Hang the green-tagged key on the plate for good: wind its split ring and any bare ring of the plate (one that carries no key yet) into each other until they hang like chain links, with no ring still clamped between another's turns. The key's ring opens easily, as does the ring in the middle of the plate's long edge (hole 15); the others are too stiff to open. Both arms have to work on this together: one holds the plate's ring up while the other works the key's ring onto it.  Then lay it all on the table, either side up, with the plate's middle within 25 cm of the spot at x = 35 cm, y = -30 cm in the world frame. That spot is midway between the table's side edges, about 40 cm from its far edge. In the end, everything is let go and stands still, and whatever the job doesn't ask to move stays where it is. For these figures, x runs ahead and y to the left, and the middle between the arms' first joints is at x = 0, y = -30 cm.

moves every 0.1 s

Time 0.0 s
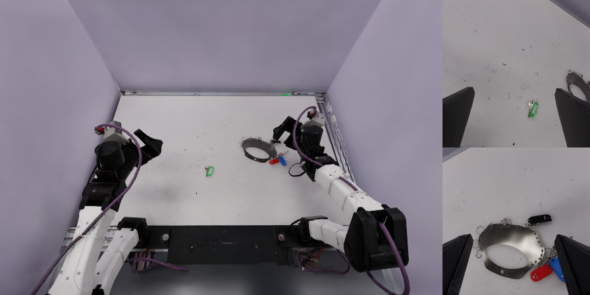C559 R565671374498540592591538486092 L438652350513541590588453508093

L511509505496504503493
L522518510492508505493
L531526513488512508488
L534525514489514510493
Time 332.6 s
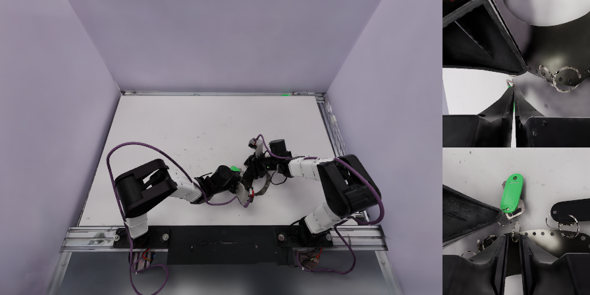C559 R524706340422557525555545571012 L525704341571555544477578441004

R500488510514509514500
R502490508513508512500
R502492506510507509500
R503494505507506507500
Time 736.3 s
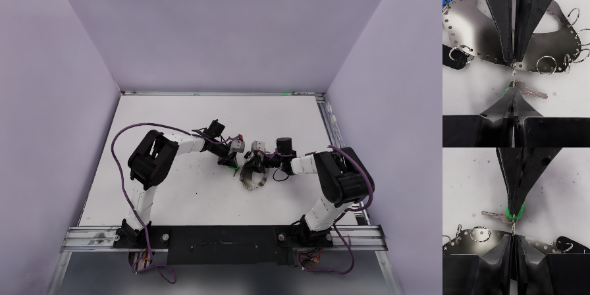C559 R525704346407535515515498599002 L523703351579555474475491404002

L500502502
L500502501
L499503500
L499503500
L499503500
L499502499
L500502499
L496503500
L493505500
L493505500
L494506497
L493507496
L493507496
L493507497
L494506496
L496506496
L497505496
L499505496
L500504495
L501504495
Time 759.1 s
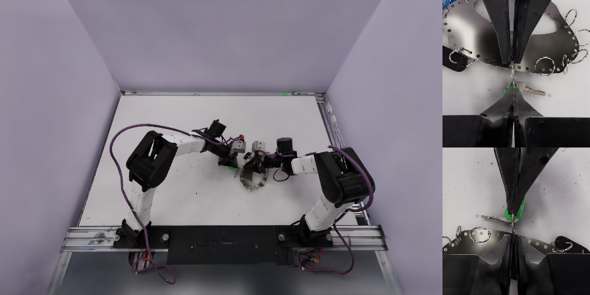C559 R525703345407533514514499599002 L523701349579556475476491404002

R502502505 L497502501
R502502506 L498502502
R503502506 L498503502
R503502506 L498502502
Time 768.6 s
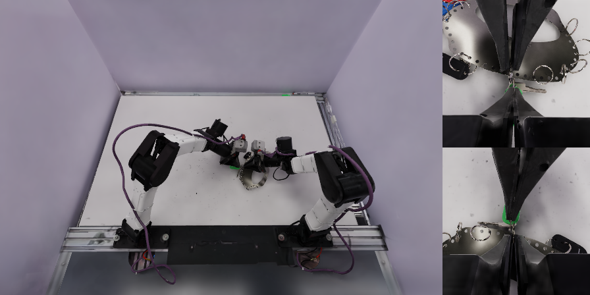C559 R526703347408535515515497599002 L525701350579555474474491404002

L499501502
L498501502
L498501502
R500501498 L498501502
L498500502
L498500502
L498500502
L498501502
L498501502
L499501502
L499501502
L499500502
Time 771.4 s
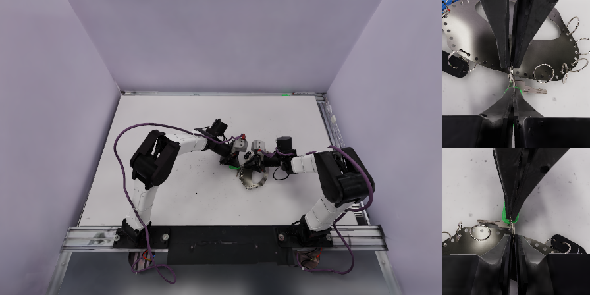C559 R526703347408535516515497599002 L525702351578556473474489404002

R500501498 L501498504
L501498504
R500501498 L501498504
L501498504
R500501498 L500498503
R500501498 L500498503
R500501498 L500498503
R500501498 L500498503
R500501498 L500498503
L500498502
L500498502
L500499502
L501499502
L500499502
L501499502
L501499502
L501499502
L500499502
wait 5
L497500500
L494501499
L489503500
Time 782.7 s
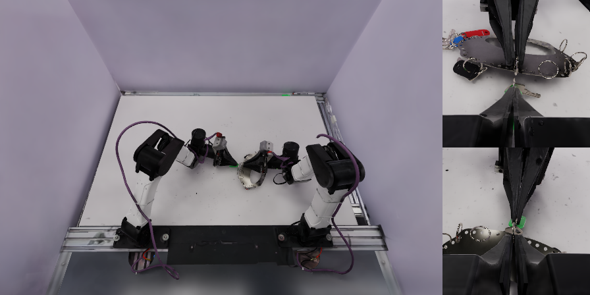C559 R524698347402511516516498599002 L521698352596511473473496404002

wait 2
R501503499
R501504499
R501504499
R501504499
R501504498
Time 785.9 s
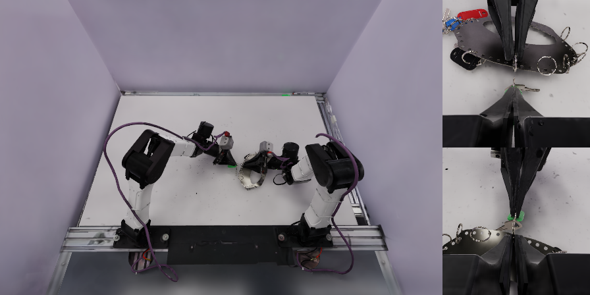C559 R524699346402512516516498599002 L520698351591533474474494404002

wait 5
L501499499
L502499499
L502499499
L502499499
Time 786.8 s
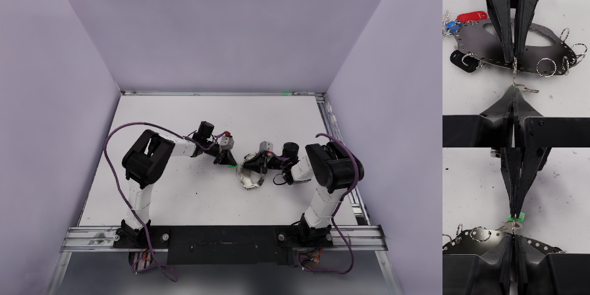C559 R524699346402512516516499599002 L521697351591533473474494404002

hold
hold
hold
R499500500
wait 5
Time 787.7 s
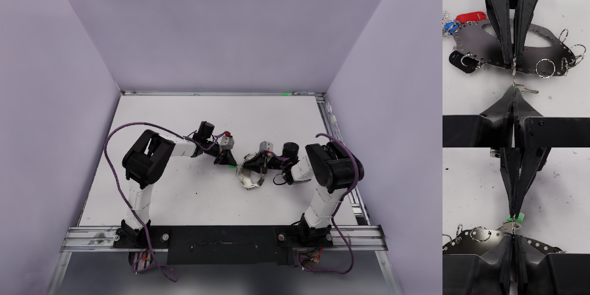C559 R524699346402512516516499599002 L521697351591533473473494404002

R499500500500499500499
hold
hold
hold
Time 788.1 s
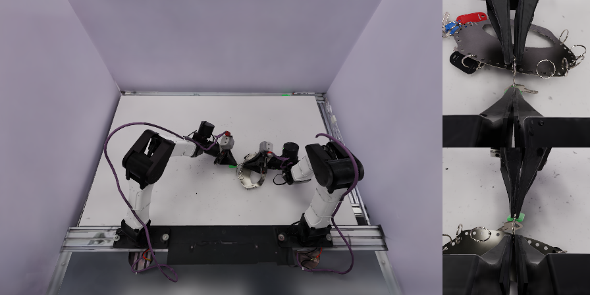C559 R524699346402512516516499599002 L521697351591532473474494404002

hold
hold
hold
hold
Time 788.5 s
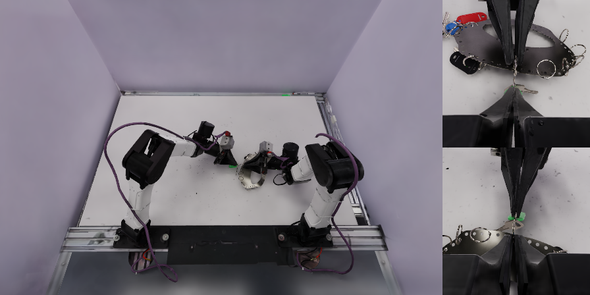C559 R524700346402512516516500599002 L521697351591532473474494404002

hold
R499498501
R499498501
hold
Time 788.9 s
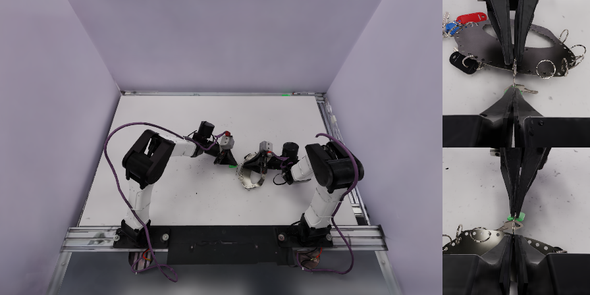C559 R524700346402512516516500599002 L521697351591532473474494404002

hold
hold
hold
R500498500
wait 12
R499499500 L501500499
R499499501
hold
hold
hold
hold
hold
hold
hold
hold
hold
hold
R498500501 L502500500
R498500501 L503500500
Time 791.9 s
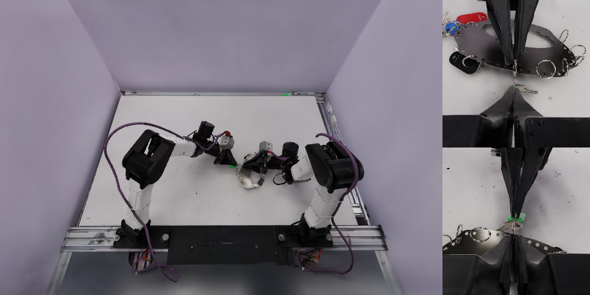C559 R524699346402512515515499599002 L521697351591532473474493404002

R498500501 L503500500
R498500501 L502500500
R498500501 L502500500
R498500501 L502500500
R498500501 L502500500
L502500500
R498500501 L502500500
L502500499
L502500499
L502500500
L502500499
L502500499
L502500499
R498500501 L503499499
R497500501 L504499499
R497500501 L503499499
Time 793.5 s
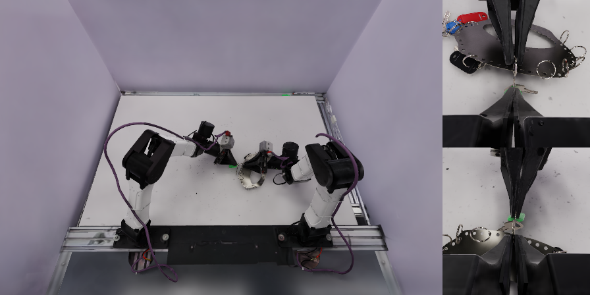C559 R524699346402512516516500599002 L521697351591532473474493404002

R497500501 L503499499
R497500500 L503499499
R497500501 L503500499
R497500500 L503499499
R497500500 L503499499
R497500500 L503499499
R497500500 L503499499
R497500500 L503499499
R497500500 L503500499
R497500500 L503499499
R497500500 L503499499
R497500500 L503500499
R497501500 L504499499
R496501501 L505499498
R496501501 L505499499
R496501500 L504499498
R496501500 L504499498
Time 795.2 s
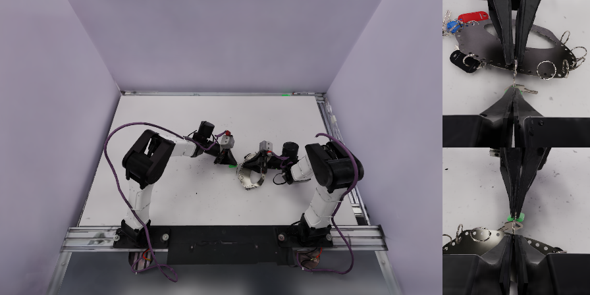C559 R524699347402512516516500599002 L521697352591533474475493403002

R496501500 L504499498
R496501500 L504499498
R496501500 L504499498
R496501500 L504499498
R496501500 L505499498
R497503497 L505498497
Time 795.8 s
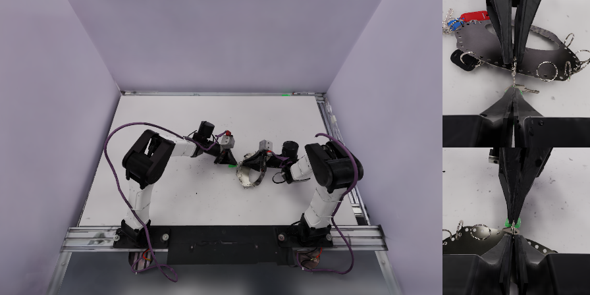C559 R523697348402510515515494599002 L521698352591534475476493403002

R499507495496500499499 L504497496501503498499
R502511494494501499499 L502497498
R504512495493502498499 L499497502
R504512495493502498499 L498497502
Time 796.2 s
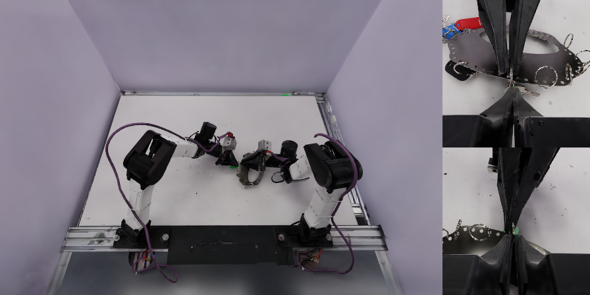C559 R522697348401509514513493599002 L523698350590534474474493404002

R504511495493502498499 L498497502
R504511495493502498499 L498497502
R504510495494502498499 L499497502
R504509496495502499499 L500496501
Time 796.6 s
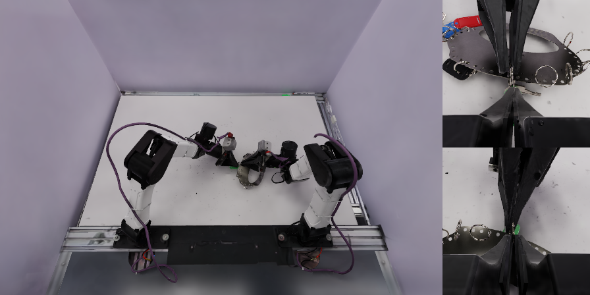C559 R522697347401510514513495599002 L523699350590533472473492404002

R503507497496501499499 L501495501
R502505498497501499499 L501494502
R501504498 L501493503
R501504499 L501493503
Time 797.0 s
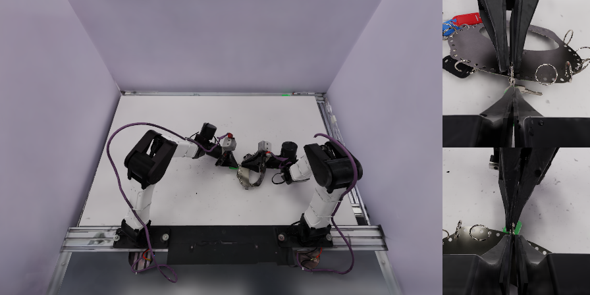C559 R523698346402511514514496599002 L522699349590534472473492404002

R501503499 L502493503
R500503499 L502493503
R500503499 L502493503
R500502499 L502493503
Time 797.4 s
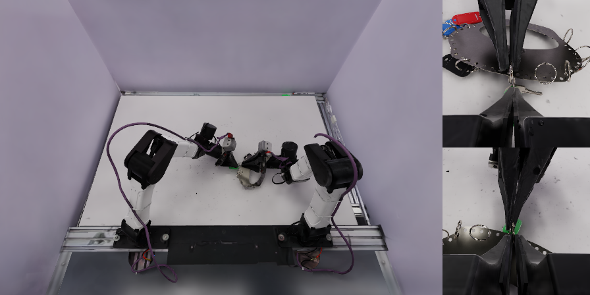C559 R523698347402511515514497599002 L522699350590534472473492404002

R500502500 L502493503
R500502500 L502494503
R500502500 L502494502
R500502499 L502494502
R500502499 L502494502
R500502499 L502494502
R500502499 L501494502
R500502499 L501495502
R500502499 L501495502
R500502499 L501495502
R500502499 L501495501
R498501498 L502498499
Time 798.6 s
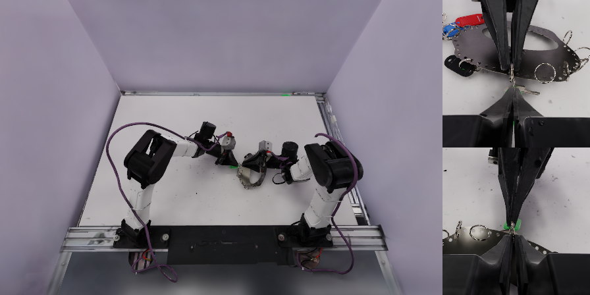C559 R523699347402511516516497599002 L522698351590532472473493404002

R498501497 L502499498
R498501497
R498501497
R499501497 L498500500505498500498
R499501497 L496500500509496499498
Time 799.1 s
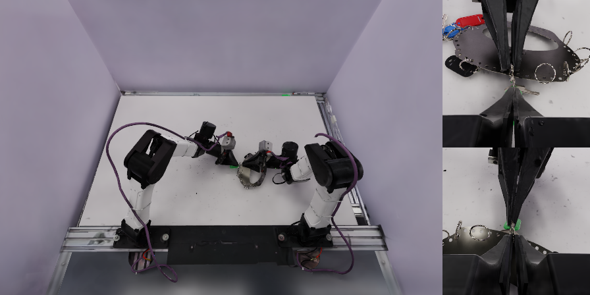C559 R524699347402511516516497599002 L522698351591532473473494404002

R499501497 L494500500514494498498
R499501497 L492501500517493498498
R499501498 L492502502518492499498
R498498500 L491510503517490502498
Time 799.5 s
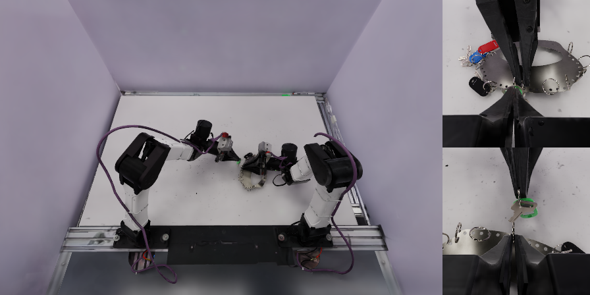C559 R524702345402515516517505598002 L523685352595524479474521406002

R497489504507498502499 L486537500504488509498
R497487506508498502499 L484559500494488514498
R497487506508498502499 L486565503488488517498
R497487506508498502499 L486566504486488518498
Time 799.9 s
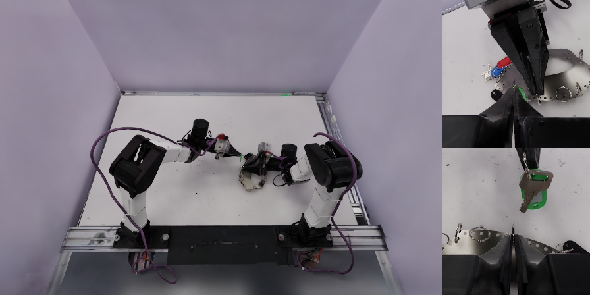C559 R524702345402515516517505598002 L523680352596520482476535409002

R497488506508498502499 L487567503484488518498
R497488505507498502499 L488567502484488519498
R498490505506499502499 L488568500483488519498
R499492504504499501499 L487570500483488519498
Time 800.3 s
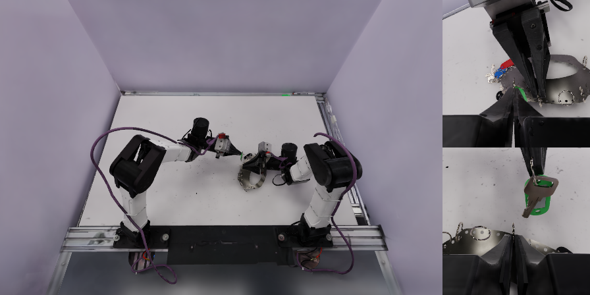C559 R524701346402513516516500599002 L524679353596520482476536410002

R499494503503499501499 L486571500482487519498
R500497501 L486571500482487519498
L486571500482487519498
L486568499483488519498
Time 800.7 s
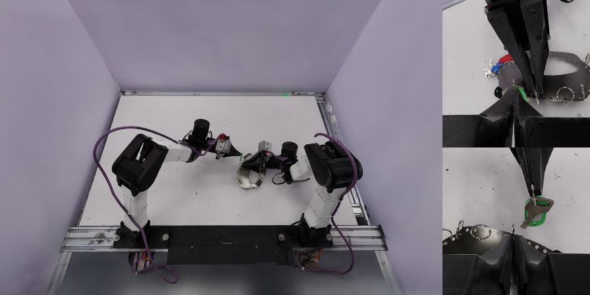C559 R523699346402512515515498599002 L523685354596522484477532408002

L486557497485490517498
L488541497488491514498
L492525499493493510498
L495513501496495506498
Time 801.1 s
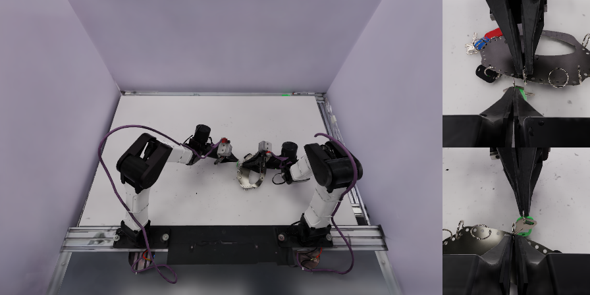C559 R523699346402512515515498599002 L522694353595529486479523405002

L496512500496496505498
L495512499495497505498
L495511498495498505498
L496511497495498504498
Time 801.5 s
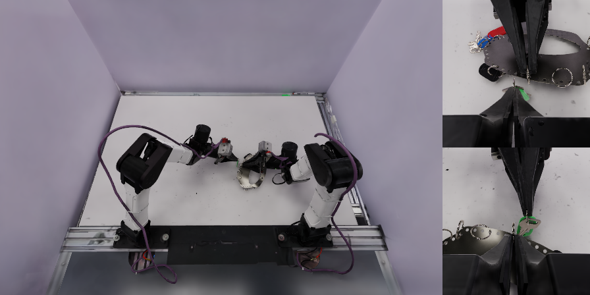C559 R523699346402512515515498599002 L522694354595530488481524405002

L496510497495498504498
L496510496495499504498
L496510496495499503498
L496510496495499503498
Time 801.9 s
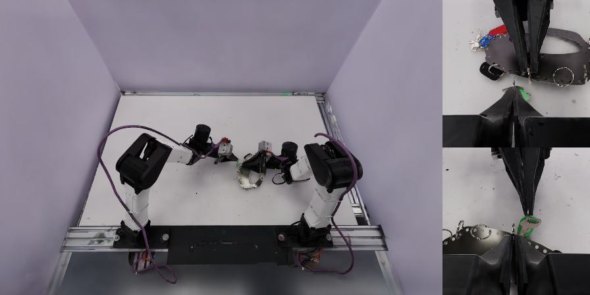C559 R523699346402512515515498599002 L522694354595531489481524405002

L497510495495500503498
L497510496495500503498
L497510495495500503498
L497510495495500503498
L497510495495500503498
L497510495495500503498
L497510495495500503498
L497510495495500503498
L497510495495500503498
L497510495495500503498
L497510495495500503499
L497510495495500503499
L497510495495500503499
L497510495495500503499
L497510495495500503499
L497510495495500503499
L497510495495500503499
L497510495495500503499
L497510495495500503499
L497510495495500503499
L497510495495500503499
L497510495495500503499
L495501498495500503499
L492492501495500503499
L484491502495500503499
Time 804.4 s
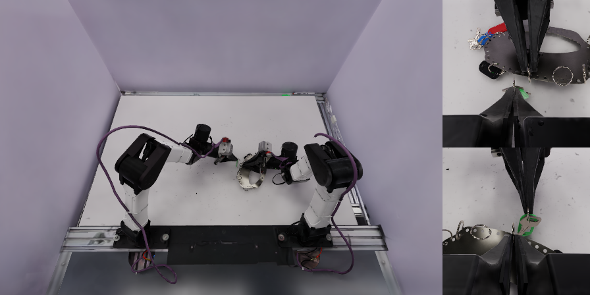C559 R523699346402512515515498599002 L521694354594533489481521404002

L478491503496500501499
L474493504
L472494504
L482491501503504496499
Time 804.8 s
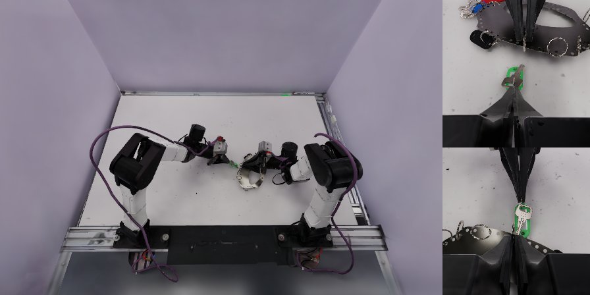C559 R523699346402512515515498599002 L512699354591540490485510402002

L493483503507505492499
L505478503509506490499
L512477503509506489499
L518476505510506489499
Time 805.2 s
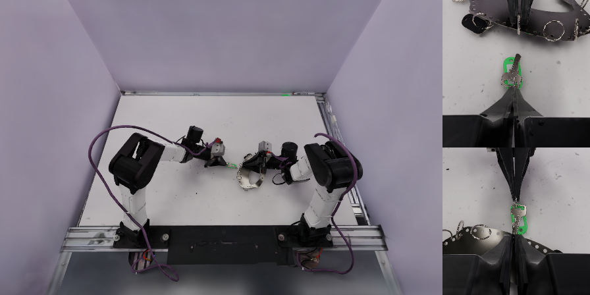C559 R523699346402512515515498599002 L510701353590542489485508402002

L523476505510506488499
L525478505510505489499
L525480504509505489499
L523480506509504490499
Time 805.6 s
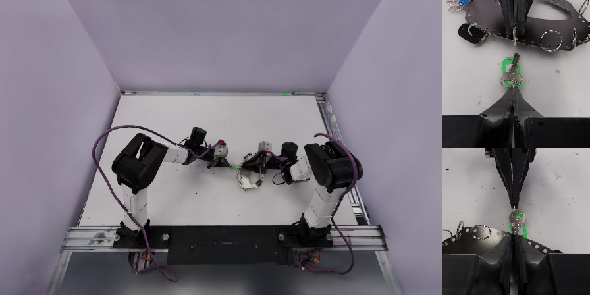C559 R523699346402512515515498599002 L513702352590541488483510402002

L521479508509503490499
L520478509508503490499
L521478509508503489499
L519477509508504489499
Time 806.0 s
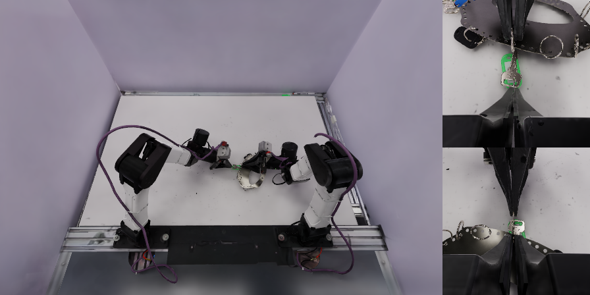C559 R523699346402512515515498599002 L516703351590541488483509402002

L518475510509504489499
L518473510509504489499
L517472511510504489499
L516472511510504489499
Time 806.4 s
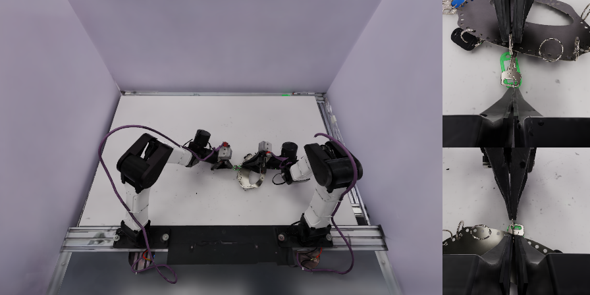C559 R523699346402512515515498599002 L517704350590542488483509402002

L515472512509504489499
L515472512509504489499
L515472512509504489499
L514473511509504489499
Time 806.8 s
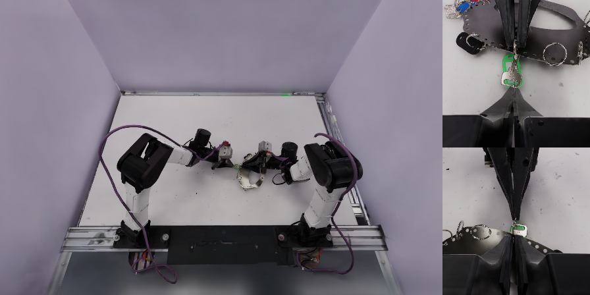C559 R523699346402512515515498599002 L518702352591540489483511402002

L512476508508504490499
L508483504506503493499
L505489502504502495499
L503493501503501497499
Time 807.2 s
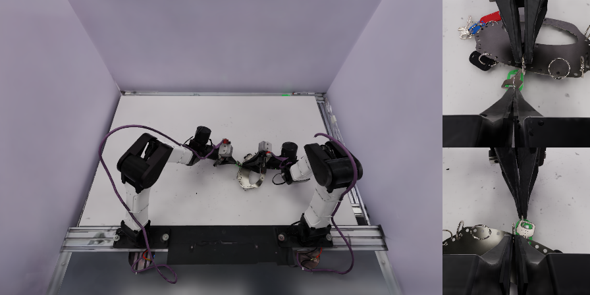C559 R523699346402512515515498599002 L520698353593534488482517403002

L501496501
hold
hold
hold
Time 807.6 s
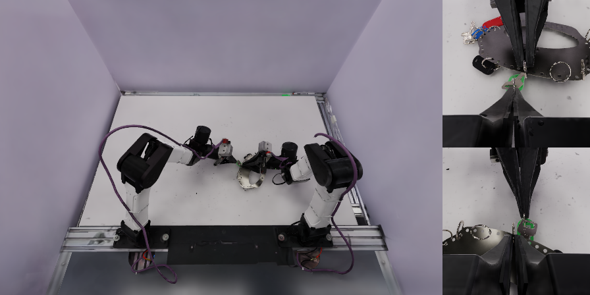C559 R523699346402512515515498599002 L521697353594533488481519404002

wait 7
L500501498
L500501495
L500501494
L499501492
L499499495
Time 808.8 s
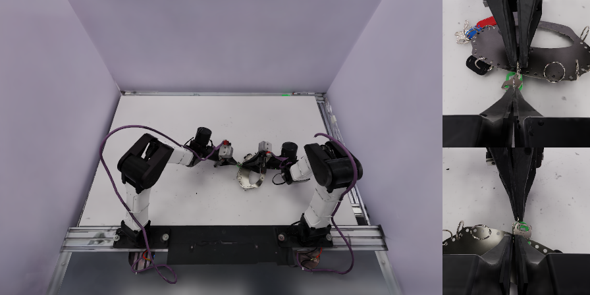C559 R523699346402512515515499599002 L521698351593534487480517404002

L499497498
L500494501
L500493501
L500493501
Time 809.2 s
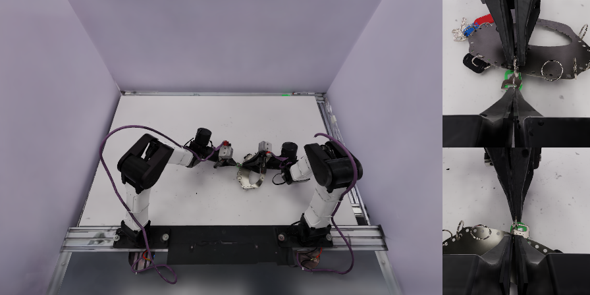C559 R523699346402512515515499599002 L521698351593534488481517403002

L501494501
L501496501
hold
hold
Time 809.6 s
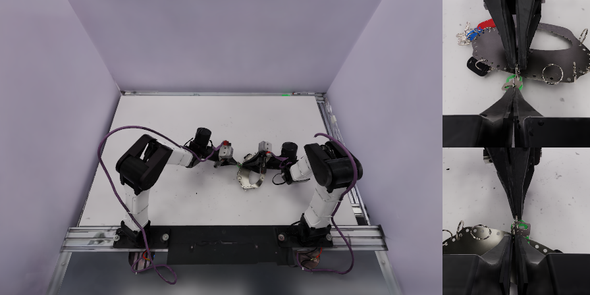C559 R523699346402512515515499599002 L521697351594533489482519404002

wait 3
L499501499
L499501497
L499500498
L500500498
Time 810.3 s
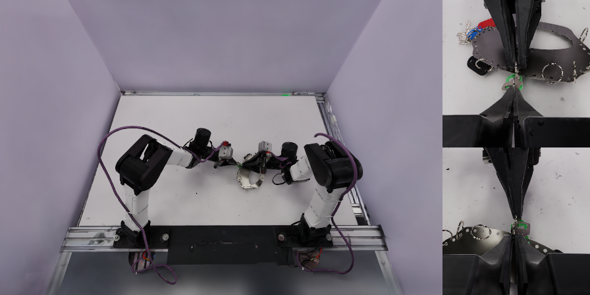C559 R523699346402512515515499599002 L521697351594533489482519404002

L500500498
L500500498
L500500498
L500500498
L500500498
L499501498
L499501498
L499501498
hold
L499502498
L499502499
L499502499
R500499501 L499502497
L499502496
L499502496
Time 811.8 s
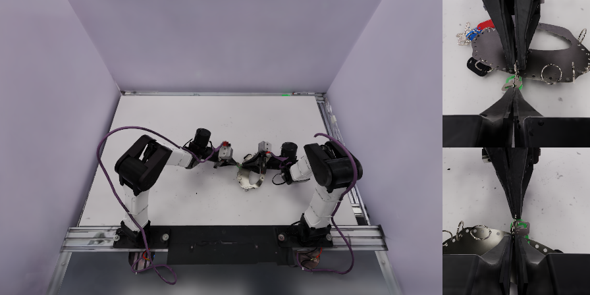C559 R523700346402512514514499599002 L521697350594533489482519404002

R500499502 L500501498
R500499503
R500499503
R500499503
R500499503
R500499503
R500499502
R500499502
R500499502
R500499502
R500499502
R500499502
R500499503 L500501498
R500499503 L500501497
R500499503 L500501496
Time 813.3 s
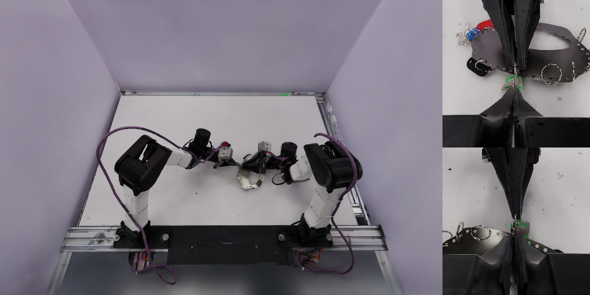C559 R523700346402512514514500599002 L521697350594534489482519403002

R500499503 L500501496
R500499502 L500501496
R500499502 L500500496
R500498502 L500500496
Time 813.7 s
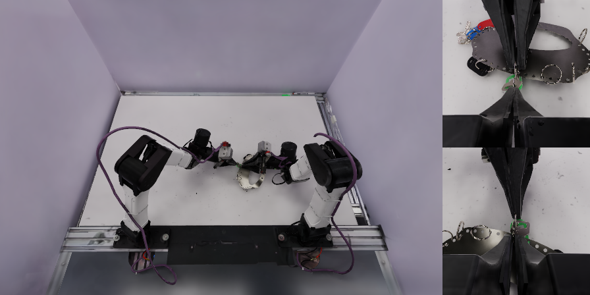C559 R523700346402512514514500599002 L520697350594534490483519403002

R500498502 L500500496
R500498502 L500500496
L500500496
L500501497
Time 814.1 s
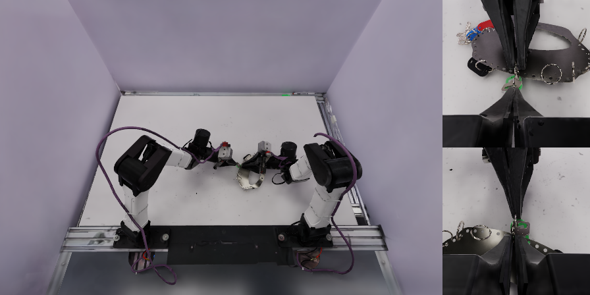C559 R523699346402512513513500599002 L520697350594533490483520404002

R500499502 L501501497
R501499502 L501501497
L501501497
R500499502 L501501498
L500501498
L500501498
L500501498
L500501498
L500501498
L500501498
R500499502 L500501497
R501499503 L500501495
R501499503 L500501496
R501499503 L500501496
R500499503 L500501496
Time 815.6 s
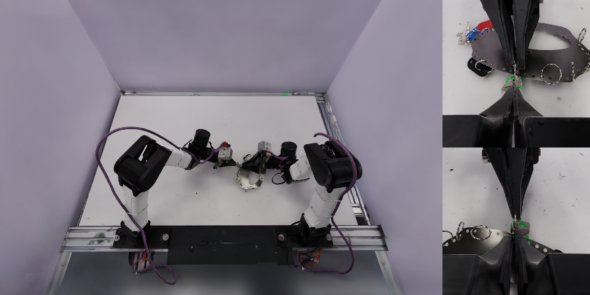C559 R523699346402512513513500599002 L520697350594533490483520404002

R501499503 L500501496
R501499503 L500501496
R501499503 L500501496
R501499503 L500501496
R501499502 L500501496
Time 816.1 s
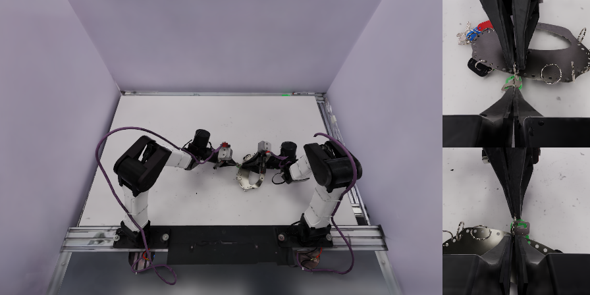C559 R523699345401512512512500599002 L520697350594533491483520404002

R501499503 L500501497
R501500503 L500501497
R501500503 L500501497
R501500503 L500501497
R500499503 L500501497
R500500502 L500501497
R501500503 L500501497
R501500502 L500501497
R500500502 L500501498
R500500502 L500501498
R501500503 L500501496
R501500505 L500501494
R501500505 L500501494
R501499505 L500500495
R501499505 L500500495
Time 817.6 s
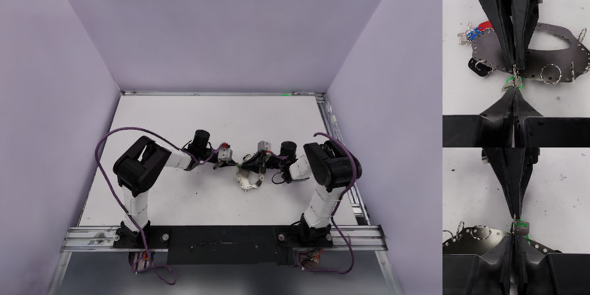C559 R523699345401511512512500599002 L520696350594533491484521404002

R501499504 L501500495
R501500504 L500501495
R501500504 L500501495
R501500504 L501501495
R501500504 L501501495
R501500504 L501501495
R501500504 L501501495
R501500504 L500501495
R501500504 L500501495
R501500504 L500501495
R501500505 L500501494
R502500507 L500500492
R501500507 L500501492
R502500507 L500501492
R502500506 L501502492498503500499
